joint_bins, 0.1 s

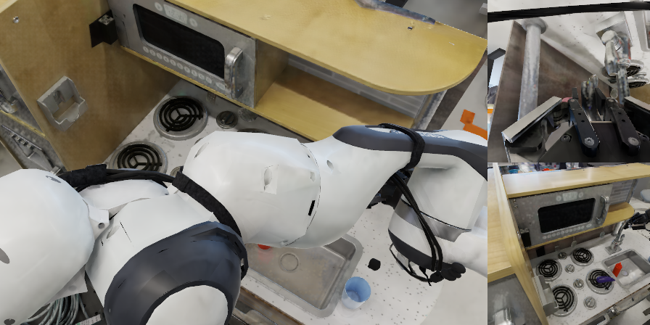R joints -19 82 -31 -50 90 101 -125, 734 -254 137, 44 66 -61, -83 56 0, 28. Camera 215 -306 897, 44 30 -84, 56 -83 0

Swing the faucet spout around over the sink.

128 127 128 127 128 128 128 0
